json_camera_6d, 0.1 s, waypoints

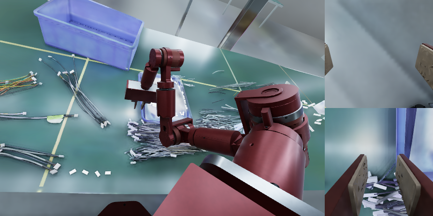R -109 -10 713, -31 52 79, 95 10 30, 25. L -731 502 384, -64 14 75, 62 -48 62, 74. Base. Head -52 62. Camera 654, 31 -56 -77
{"right": {"position": [-0.109, -0.010, 0.713], "rotation": [-0.073, -0.845, 0.530, 0.949, 0.104, 0.298], "gripper": 0.025}, "left": {"position": [-0.731, 0.502, 0.384], "rotation": [-0.447, -0.866, -0.226, 0.621, -0.482, 0.618], "gripper": 0.074}, "base": [0.000, 0.000, 0.000], "head": [-0.908, 1.082]}

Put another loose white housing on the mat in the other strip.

{"right": {"position": [-0.016, -0.069, 0.790], "rotation": [0.617, -0.513, 0.597, 0.726, 0.663, -0.181], "gripper": 0.024}, "left": {"position": [-0.731, 0.503, 0.384], "rotation": [-0.448, -0.865, -0.226, 0.621, -0.482, 0.618], "gripper": 0.074}, "base": [0.000, 0.000, -0.001], "head": [-0.902, 1.079]}
